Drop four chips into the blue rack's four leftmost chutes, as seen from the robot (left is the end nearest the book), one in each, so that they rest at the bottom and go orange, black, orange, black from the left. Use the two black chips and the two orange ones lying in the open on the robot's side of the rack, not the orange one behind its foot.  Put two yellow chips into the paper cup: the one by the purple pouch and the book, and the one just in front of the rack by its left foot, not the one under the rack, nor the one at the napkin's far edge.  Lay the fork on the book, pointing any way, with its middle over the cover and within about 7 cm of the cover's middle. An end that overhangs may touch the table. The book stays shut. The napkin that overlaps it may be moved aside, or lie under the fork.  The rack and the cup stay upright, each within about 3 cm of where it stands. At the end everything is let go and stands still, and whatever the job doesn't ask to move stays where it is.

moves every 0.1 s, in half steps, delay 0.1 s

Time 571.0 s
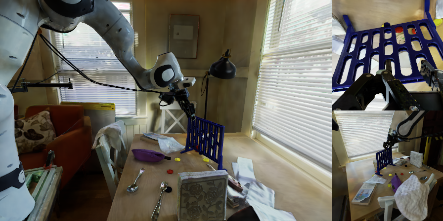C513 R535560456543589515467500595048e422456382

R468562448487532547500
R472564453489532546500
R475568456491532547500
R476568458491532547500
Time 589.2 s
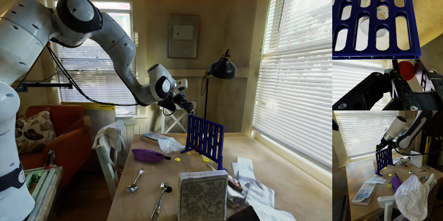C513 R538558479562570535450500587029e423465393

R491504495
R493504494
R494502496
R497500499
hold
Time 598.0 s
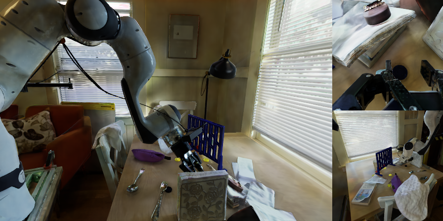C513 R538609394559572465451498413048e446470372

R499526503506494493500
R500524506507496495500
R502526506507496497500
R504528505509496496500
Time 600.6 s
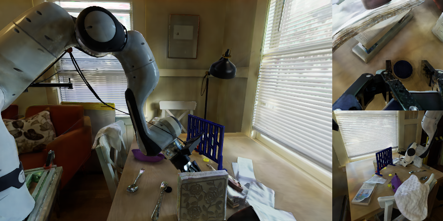C513 R539620393563571469455501411048e449477375

R509514501
R506510500
R506508500
R504506500
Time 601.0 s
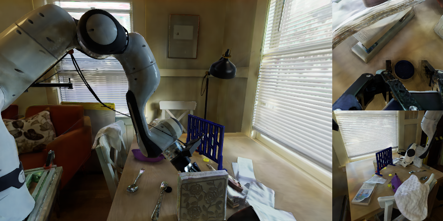C513 R540621393563571469455501411048e450478376

R504506500
R503504501
R503504501
R502504499
R502504499
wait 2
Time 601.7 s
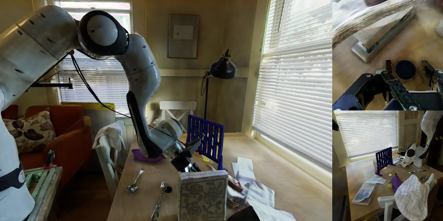C513 R540622393563571469455501411048e450479376

hold
hold
hold
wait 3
R499500503500500500460
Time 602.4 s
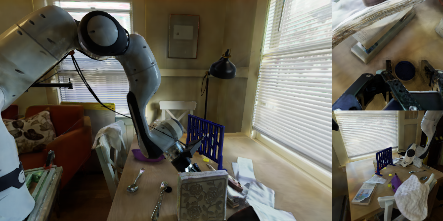C513 R541622393563571469455501411048e450479376

R499500503500500500460
R498500501500500500460
R500498500500500500464
R499498498500500500471
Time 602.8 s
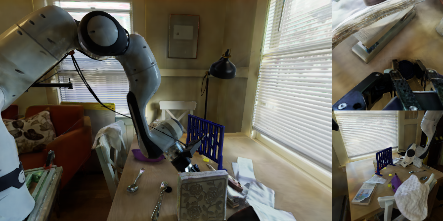C513 R541622393563571469455501411029e450479376

R499498498500500500471
R499498498500500500471
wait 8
R494482502502508506490
R489466505504514509490
R483452507509524516490
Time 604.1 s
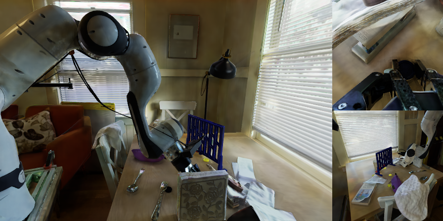C513 R541621393563571469453502412029e450479375

R480444508511530521490
R479440511513536525490
R479440511514538529490
R480438519515540531490
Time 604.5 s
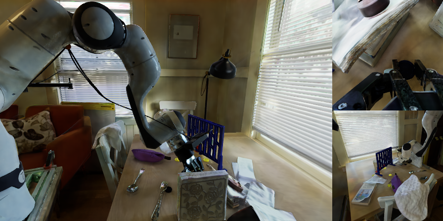C513 R540614396551579466440505421029e449474372

R483438531517542530490
R487438542519542529490
R490440550520540526490
R492446553522540526490
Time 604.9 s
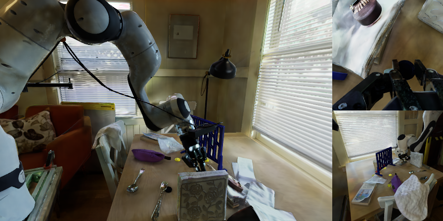C513 R539604401534588466423505437029e448470367

R491450551524540527490
R491454551528540525490
R494454552530540524490
R492456553531540522490
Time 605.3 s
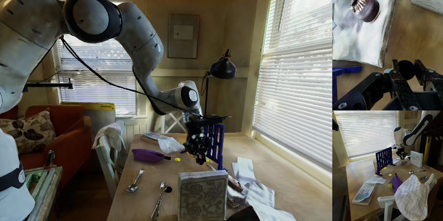C513 R539595409519594473410505456029e448470365

R491454556530542520490
R490456558532542519490
R488454559533544517490
R489454561534544514490
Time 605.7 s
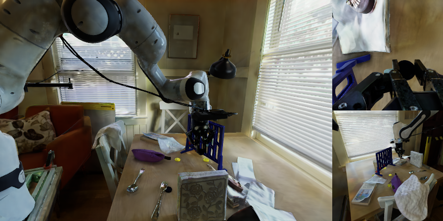C513 R540588416508599486403505477029e449469362

R488452559533546512490
R488450559534546510490
R489448561534546508490
R489446563535546505490
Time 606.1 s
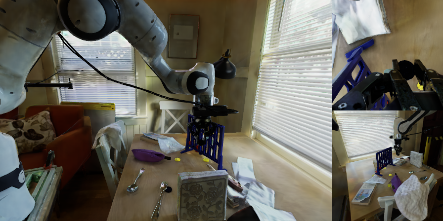C513 R541580424504600501400504500029e449468360

R489448561536546502490
R486448560536546498490
R484450554535546496490
R480450552533546495490
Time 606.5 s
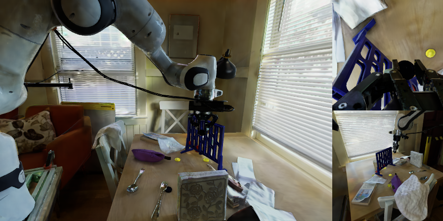C513 R543571433508598518403503523029e447465358

R480450550533544495490
R479448548532544493490
R481448547531546491490
R483448548528546490490
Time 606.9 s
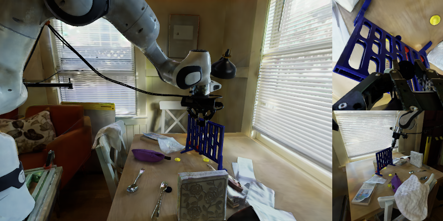C513 R544563441519593531411503545029e442460358

R484446550528546488490
R488452550527546487490
R493460546525546483490
R502476536523546482490
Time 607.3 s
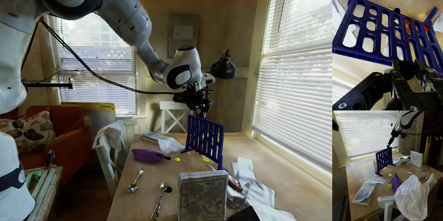C513 R545554450534585539423502564029e438457360

R507490527520546481490
R515508520516542482490
R519518514513536484490
R521522513509528485490
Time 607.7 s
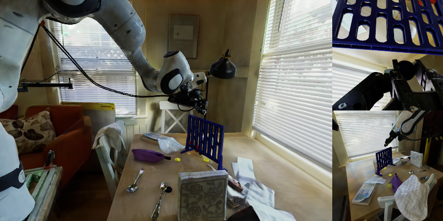C513 R547552455550577539438500578029e434456367

R519522509506520489490
R516526508503512492490
R513528505500508496490
R512528504501506497490
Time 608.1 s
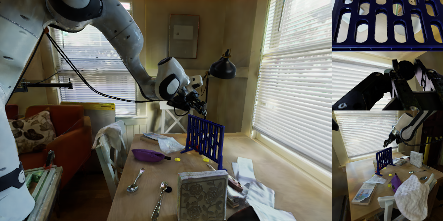C513 R549554456559572536448499585029e432458376

R510528504
R509528507
R509526507498502496490
R508520508
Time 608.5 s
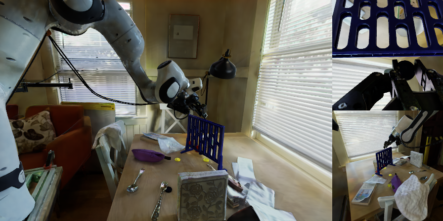C513 R550556456560571536450499586029e432460377

R508516508
R506512508
R506508508
R508508508
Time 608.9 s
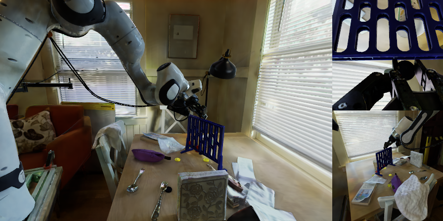C513 R550558456561571536450499587029e432461379

R508508508
R506508508
R505506507
R503504503
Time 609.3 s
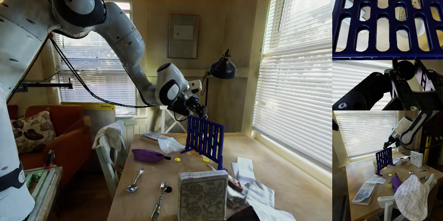C513 R551558456562571535450500587029e432461380

hold
hold
hold
hold
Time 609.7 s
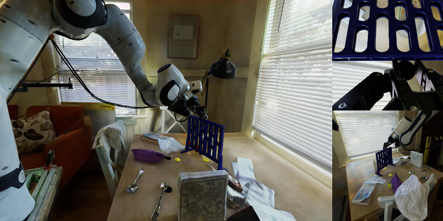C513 R551559457562570535450500587029e433462381

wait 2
R495506498
R494512496
R494512496
R494510496
R495508498
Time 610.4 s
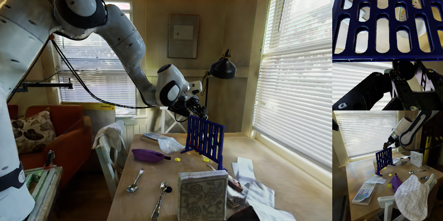C513 R551559457562570535451500587029e433462381

R495508498
R495508498
R494508496
R494508496
R494508496
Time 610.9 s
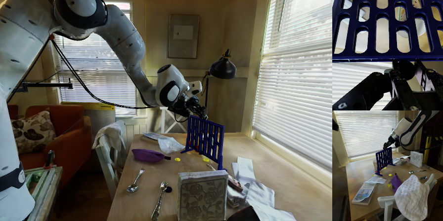C513 R551559457562570535451500587029e433462381

R495508498
R495506498
R495506498
R497500499
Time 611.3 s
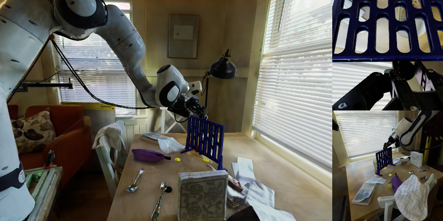C513 R551559457562570535450500587029e433462381

R500494500
R499494498
R499494498
R499494498
R499494498
R500494500
R499494498
R499494498
R500494500
R502486504
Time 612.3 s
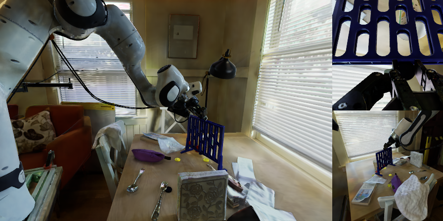C513 R551560456561571534450501587029e433462381

R504484505
R503486503
R502490504
R502494504
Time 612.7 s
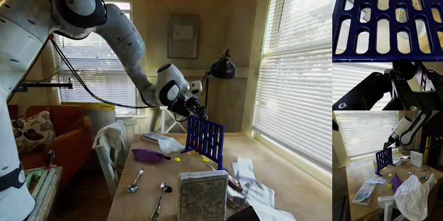C513 R551559456561571535450501587029e432462381

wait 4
R503496501
R503490503
R503490503
R503492503
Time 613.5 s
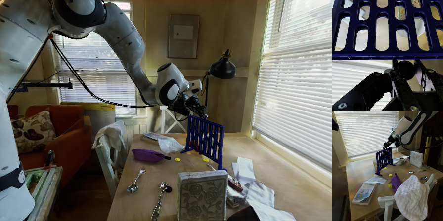C513 R551558457562571535450500587029e432462380

R503494501
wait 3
R502502499
R502508499
R502508499
R502508499
R502508499
R502508499
R502508499
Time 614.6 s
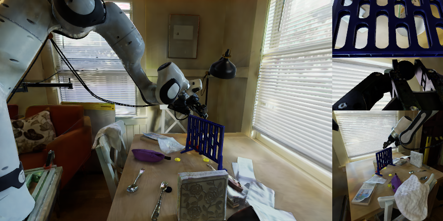C513 R551557457561571535450500587029e432461380

R502506499
R502506499
hold
hold
hold
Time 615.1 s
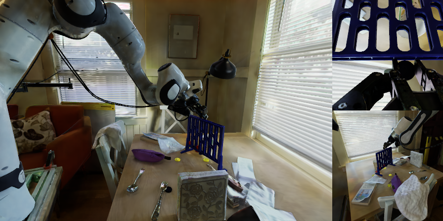C513 R551559457561571535450500587029e432462380

R502496504
R502496504
R501502502
R501508502
R501510502
R501508502
R501504502
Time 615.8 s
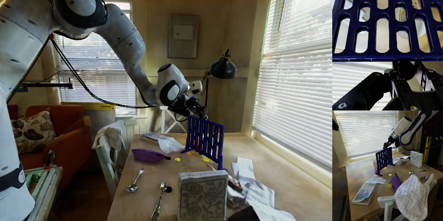C513 R551559457561571535450500587029e433462381

hold
hold
hold
R503500501500500500519
R503500501500500500519
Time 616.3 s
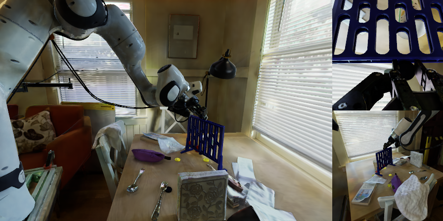C513 R551560457561571535450500587029e433462381

R503500501500500500519
R500500500500500500513
hold
hold
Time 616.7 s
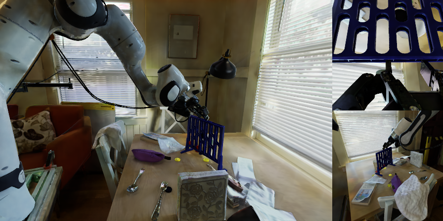C513 R551560457561571535450500587048e433463381

hold
hold
hold
hold
